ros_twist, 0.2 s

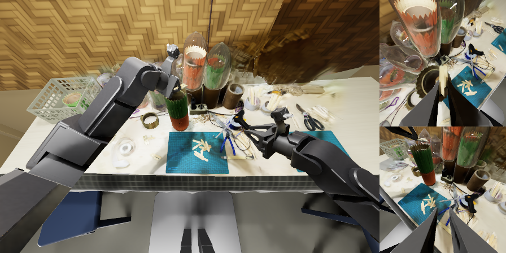R 416 -180 255, 70 48 -53, 57 -82 0, 23. L 582 71 301, 52 -46 -72, -66 -75 1, 16. Base. Camera 221 26 614, 51 0 -86, -1 -100 0

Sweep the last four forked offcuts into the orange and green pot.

right_twist: {linear: {x: 0.000, y: 0.000, z: 0.000}, angular: {x: 0.00, y: 0.00, z: 0.00}}
right_gripper: {position: 0.024}
left_twist: {linear: {x: 0.016, y: 0.046, z: -0.008}, angular: {x: 0.02, y: 0.01, z: 0.01}}
left_gripper: {position: 0.000}
cmd_vel: {linear: {x: 0.000, y: 0.000}, angular: {z: 0.00}}
